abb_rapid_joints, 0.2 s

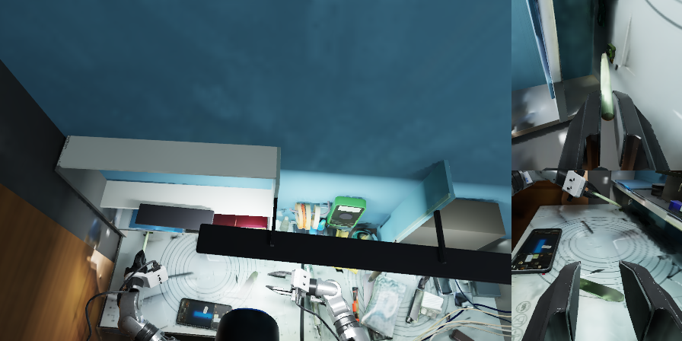R joints -22 -44 30 6 41 -14 60, 231 -39 96, 9 99 -13, 100 -9 -1, 29. L joints -15 20 62 5 73 -48 -38, 283 357 59, 88 14 -45, -44 -6 -89, 8. Camera 30 1 1137, 47 3 -88, 8 -100 1
T_ROB_R: MoveAbsJ [-22.5,-43.7,29.7,6.0,41.2,-14.4,60.2], vmax, fine, tool0;
T_ROB_R: g_MoveTo 29.2;
T_ROB_L: MoveAbsJ [-14.9,19.7,61.6,5.3,72.7,-48.0,-37.8], vmax, fine, tool0;
T_ROB_L: g_MoveTo 8.1;

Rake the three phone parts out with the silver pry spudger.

T_ROB_R: g_MoveTo 29.8;
T_ROB_L: MoveAbsJ [-6.0,20.5,65.8,3.6,63.0,-54.6,-40.3], vmax, fine, tool0;
T_ROB_L: g_MoveTo 0.0;
